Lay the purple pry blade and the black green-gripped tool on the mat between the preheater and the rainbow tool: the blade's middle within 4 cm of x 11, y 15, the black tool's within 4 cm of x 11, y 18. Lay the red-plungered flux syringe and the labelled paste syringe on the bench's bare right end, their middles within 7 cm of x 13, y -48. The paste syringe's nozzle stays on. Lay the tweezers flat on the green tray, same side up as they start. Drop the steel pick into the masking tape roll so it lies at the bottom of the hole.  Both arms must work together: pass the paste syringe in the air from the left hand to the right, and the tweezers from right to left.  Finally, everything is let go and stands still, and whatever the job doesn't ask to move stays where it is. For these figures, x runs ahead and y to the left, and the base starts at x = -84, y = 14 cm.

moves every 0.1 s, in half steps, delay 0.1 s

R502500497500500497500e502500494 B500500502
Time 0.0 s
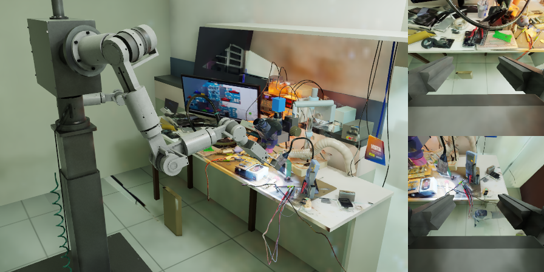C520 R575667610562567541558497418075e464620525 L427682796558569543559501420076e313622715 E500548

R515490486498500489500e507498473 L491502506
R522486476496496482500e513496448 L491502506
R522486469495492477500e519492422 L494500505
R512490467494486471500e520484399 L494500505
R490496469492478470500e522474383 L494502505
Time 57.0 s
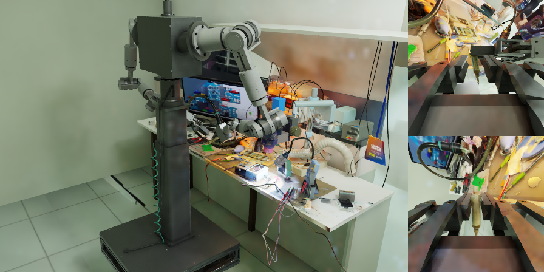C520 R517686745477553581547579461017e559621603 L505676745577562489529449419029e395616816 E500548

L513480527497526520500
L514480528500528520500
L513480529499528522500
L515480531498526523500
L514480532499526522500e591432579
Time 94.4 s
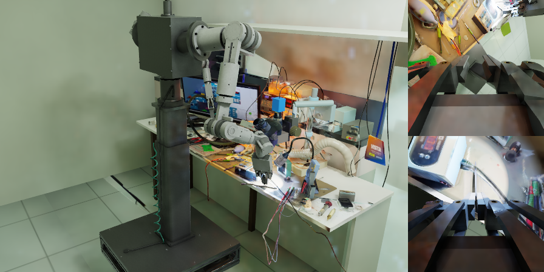C520 R580720674521588543590499457004e510614589 L513662765513587453494453412026e453569861 E500548

R490490480492500504500e505498486
R490490480492500504500e509498481
R491490479493498502500
R491484479
R490478480
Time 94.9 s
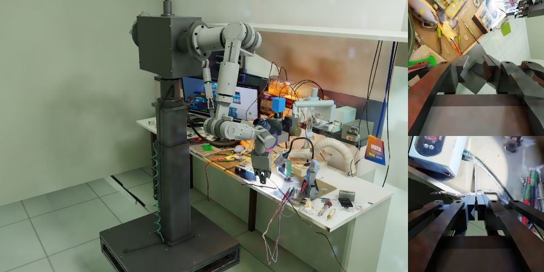C520 R577717669518591537590500457004e509613586 L513662765513587453494453412026e453569861 E500548

R483460480505490496500
R474442481509482491500
R468432476510478490500
R464426478513474489500e506446398
R471438482511478491500e513450411
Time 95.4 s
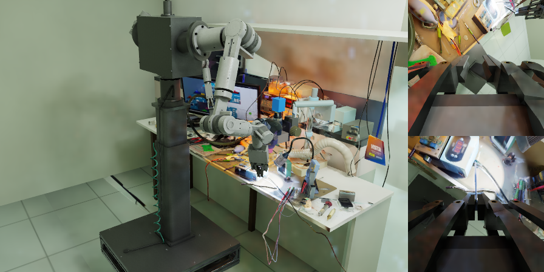C520 R571703664518587546595497470004e506605572 L513662765513587453494453412026e453569861 E500548

R479452482509482492500
R487474491504490495500
R497494498
hold
hold
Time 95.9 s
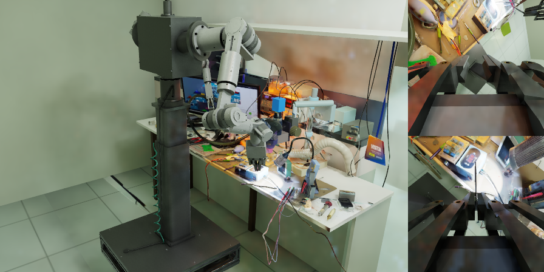C520 R568694661517584552598493480004e508598559 L513662765513587453494453412026e453570861 E500548

hold
L497506500503502500500e501504498
L490522500507508498500e507510490
L481540499515516496500e514516481
L475556497521524495500e522524469
L475564494526530492500e527532460
L476568492531536488500e531536451
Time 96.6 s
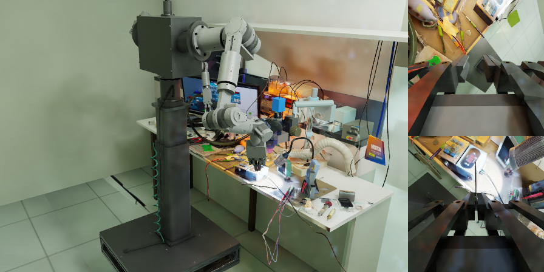C520 R568694661517584552598493480004e508598559 L509672764510592463479466408026e457574856 E500548

L484566491533540485500e533538445
L492558487533542482500e530540438
L504546478532544476500e528540434
L516532467531542471500e526540430
L522518457528542468500e524538426
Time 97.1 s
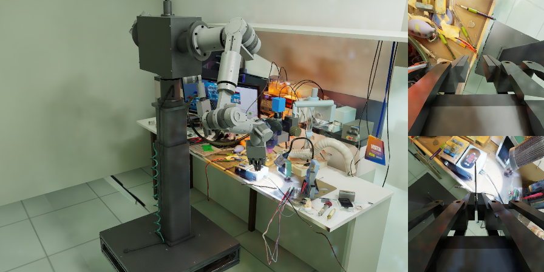C520 R568694661517584552598493480004e508598559 L507687761518598489442501418026e465584840 E500548

L527502446525540469500e522534427
L530488438521536468500e518530429
L530478432516532467500e513526435
L526472434513526472500e509522440
L519472440509520477500e507518450
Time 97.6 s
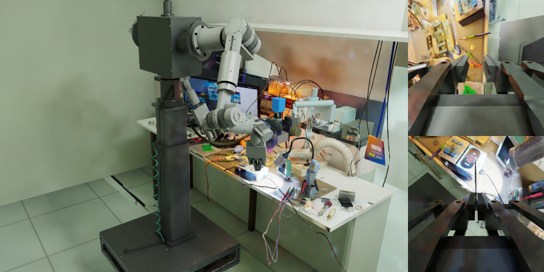C520 R568694661517584552598493480004e508598559 L515685746544590498425536445026e470592822 E500548

L513476455506514482500e503512465
L507486473503508490500e501506481
L503494490e502502494
hold
hold
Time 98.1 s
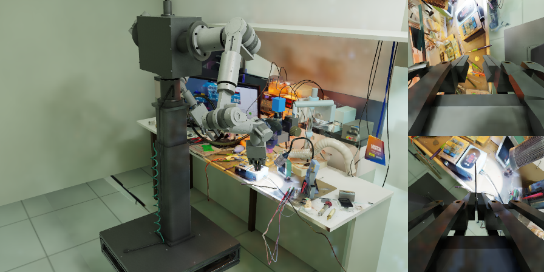C520 R568694661517584552598493480004e509598560 L517681738554584497425547454026e471594815 E500548

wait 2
R490504520501494498500e502506507
R464508573506480492500e509524524
R434508635511460485500e516544549
R406502679514446478500e525558571
R388488701517438470500e531562582
R377476700519434464500e535558588
